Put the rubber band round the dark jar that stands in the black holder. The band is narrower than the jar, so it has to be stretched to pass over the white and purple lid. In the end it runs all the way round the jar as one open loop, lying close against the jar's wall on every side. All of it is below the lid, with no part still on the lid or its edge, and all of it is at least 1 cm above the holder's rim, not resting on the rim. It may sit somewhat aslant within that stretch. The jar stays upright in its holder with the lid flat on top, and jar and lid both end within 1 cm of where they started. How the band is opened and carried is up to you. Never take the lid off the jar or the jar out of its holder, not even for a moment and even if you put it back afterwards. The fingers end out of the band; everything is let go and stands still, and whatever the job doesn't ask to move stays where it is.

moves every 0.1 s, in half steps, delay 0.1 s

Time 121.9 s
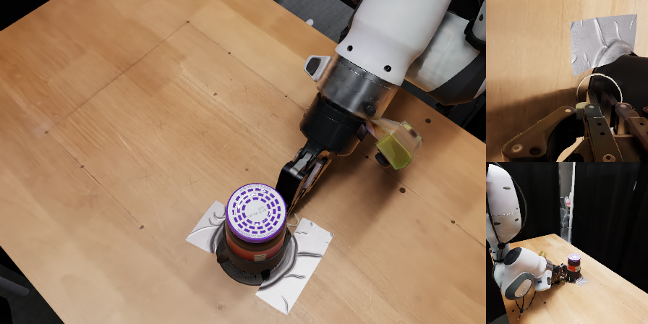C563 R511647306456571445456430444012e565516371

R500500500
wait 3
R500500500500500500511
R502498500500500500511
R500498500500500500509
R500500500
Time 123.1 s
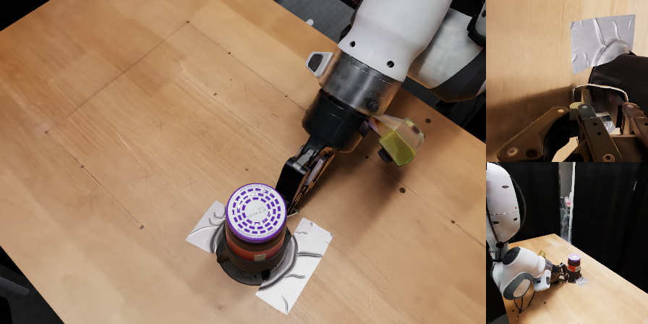C563 R511646307456571445456429444022e566515372

R502498502500500500508
R503494505500500500508
R503494505500500500506
hold
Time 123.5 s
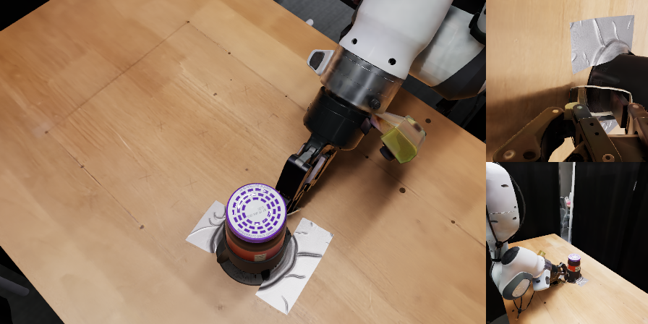C563 R512645307456571445457429444030e566515372

hold
hold
hold
R504498503500500500509
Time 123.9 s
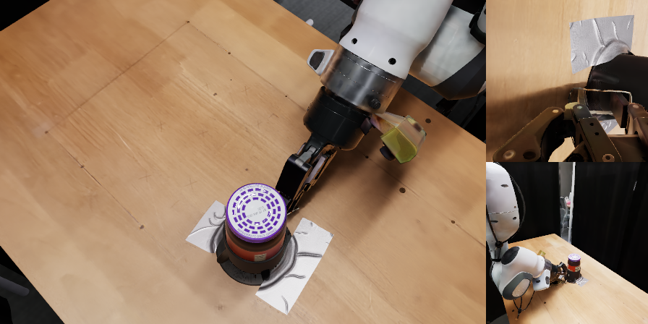C563 R512645307456571445457429444030e566515372

R505494505500500500509
R503494505500500500507
hold
hold
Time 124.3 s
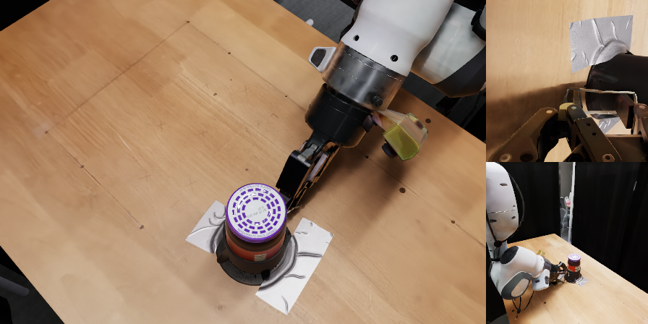C563 R512645308456571445457429444039e566514372

hold
hold
R502494502
R502490502
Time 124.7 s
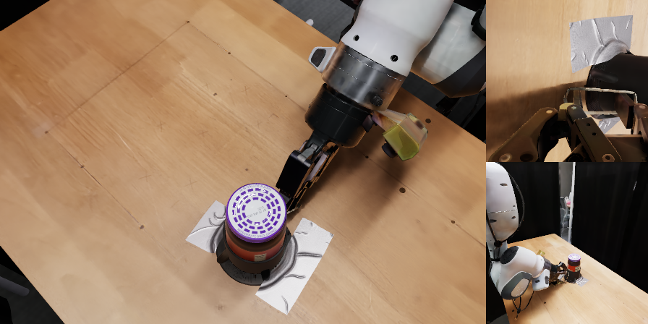C563 R512645308456571445457429444039e566514372

R502484502
R502480502
R507476507
R512472514
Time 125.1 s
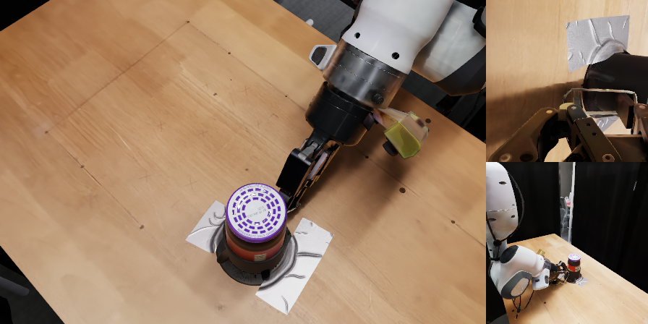C563 R512643308456570444457429444039e566513373

R518470524
R521470528
R525470531
R525468531
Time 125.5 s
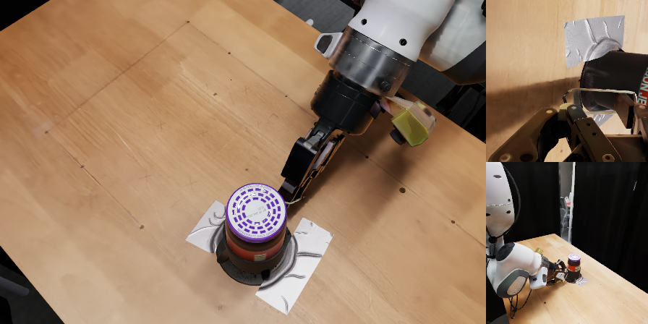C563 R514640310456571445456429444039e568510375

R519474522
R512480512
R507486505
R504490503
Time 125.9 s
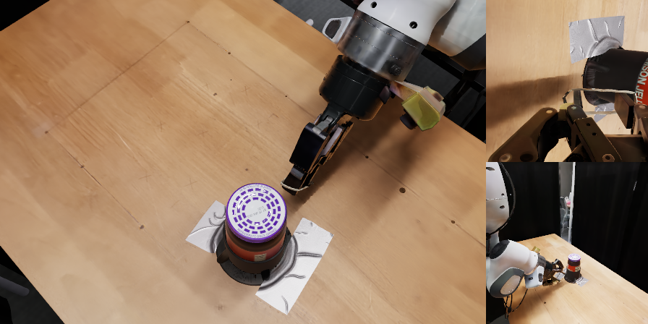C563 R516638313456572445456430444039e569506377

R502492500
R502492500
R500494498
R500496500
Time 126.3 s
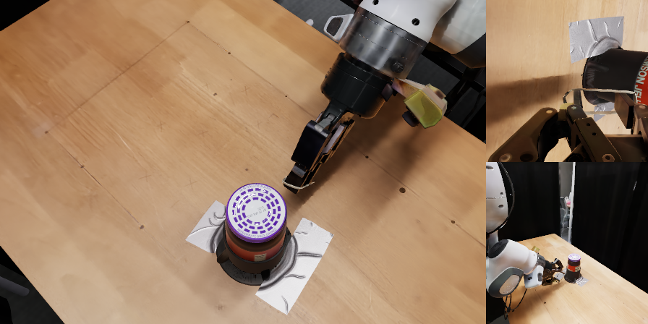C563 R516637314456571445456430444039e569506377

hold
hold
hold
hold
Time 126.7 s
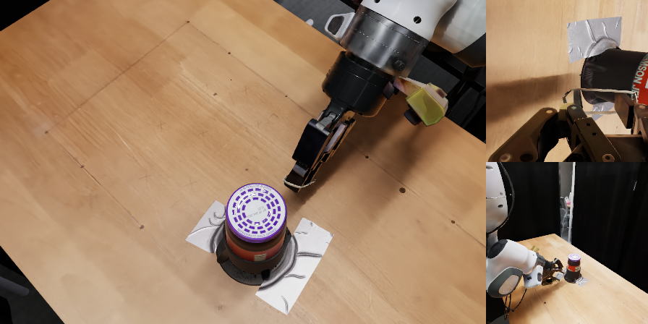C563 R517637314456571445456429444039e569506377

R498490498506490509538
R497480495513478519538
R497472493519470528534
R497468495523466531524
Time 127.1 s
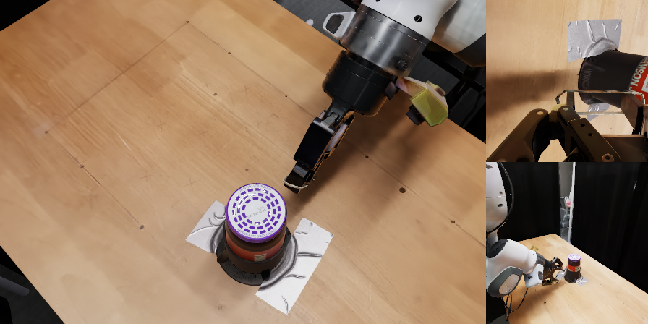C563 R516635313456570444464429439057e570505377

R497468495525464533515
R496470497525464533506
R494472497527464531500
R494474497527462531500
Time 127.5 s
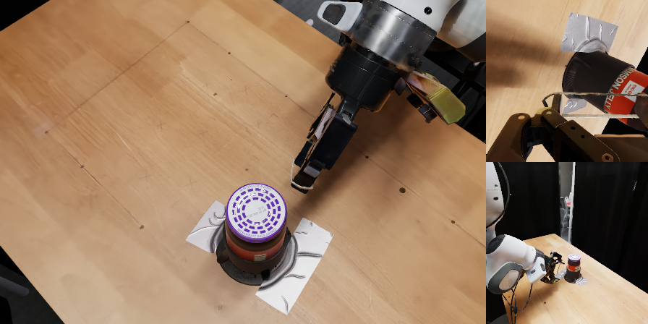C563 R516630312453568443488432428077e574503377

R495476495527462531500
R497478495529462532500
R497480493529460530500
R497482493529460530500
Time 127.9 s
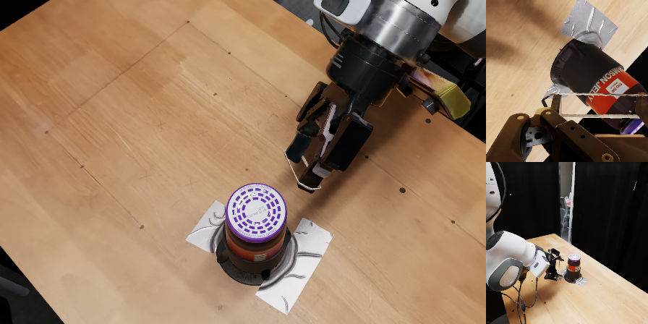C563 R514626311451566443513441420077e577501377

R497482493529460530500
R495484493529460530500
R495486491529460530500
R496486489531460530500
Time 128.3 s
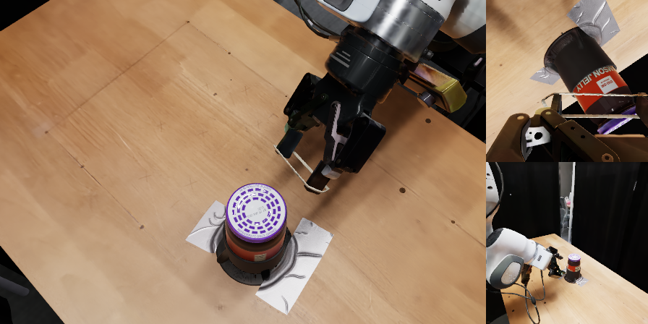C563 R513623310451565442537455419077e580500377

R494488489531460532500
R492488486531460532500
R491490484529460532500
R489490482529460532500
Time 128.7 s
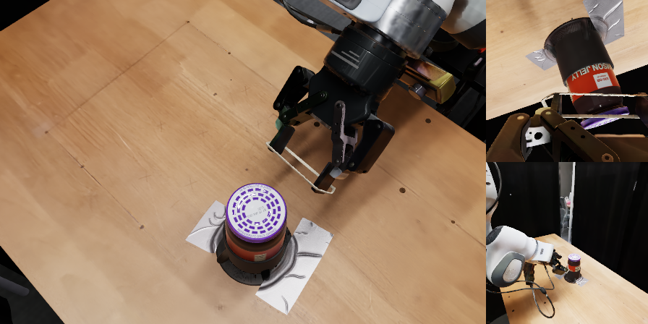C563 R513620309450564441558474423077e582499376

R485490479529460532500
R484492477529458532500
R487496479522470522500
R488502486516480513500
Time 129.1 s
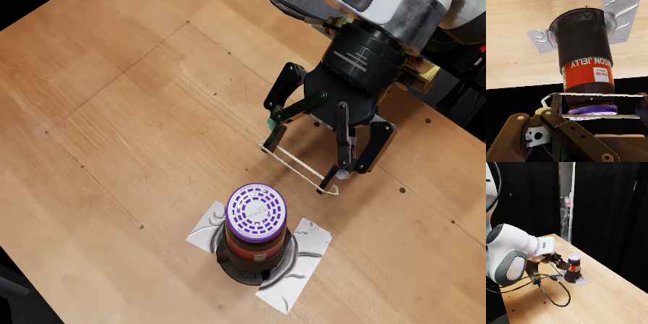C563 R512618307451563439574493433077e584499376

R492506488511488506500
R494508489509492504500
R492508488508494501500
R492508488508496501500
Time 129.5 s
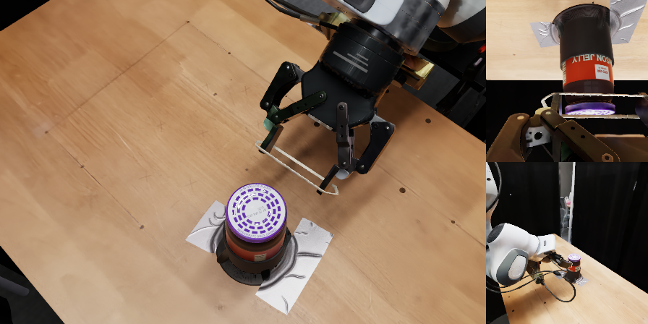C563 R511617307452563439577498436077e584499376

R494506491506496501500
R495504493e496502499
R496506497
R498506500
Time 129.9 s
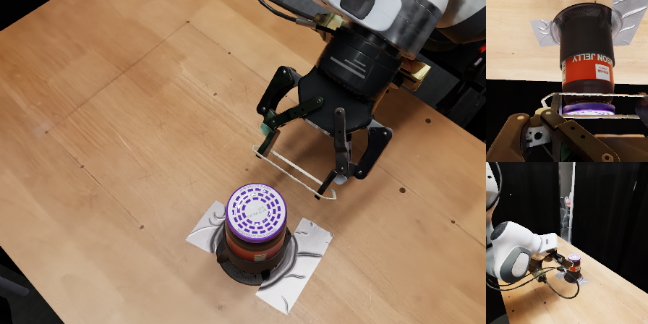C563 R511618305452564440578500438077e584499376

R500504500
hold
hold
hold
